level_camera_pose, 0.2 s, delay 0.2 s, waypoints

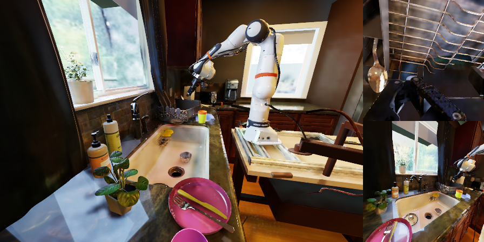R 67 153 1261, -48 85 21, -37 2 -93, 68. Camera 377, 0 31 95, 100 0 0
R517538565452585521463502407068

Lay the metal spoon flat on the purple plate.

R513536602442577527468509406068
